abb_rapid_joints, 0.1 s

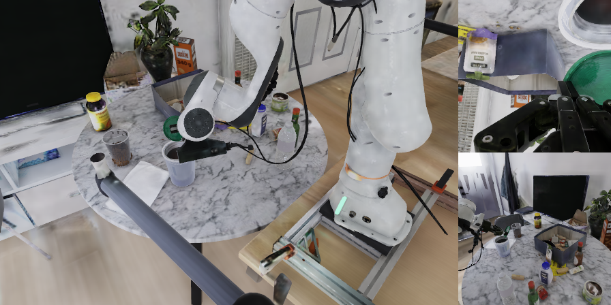R joints 45 14 -14 -137 -93 136 143, 527 172 200, 69 -41 -59, 49 87 -4, 2. Camera -185 681 827, 54 -53 -65, -70 -71 0
MoveAbsJ [45.4,14.0,-14.0,-137.2,-93.4,136.5,142.8], vmax, fine, tool0;
g_MoveTo 2.4;

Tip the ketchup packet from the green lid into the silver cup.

MoveAbsJ [41.7,-2.9,-16.7,-149.2,-78.6,147.4,115.5], vmax, fine, tool0;
g_MoveTo 0.0;
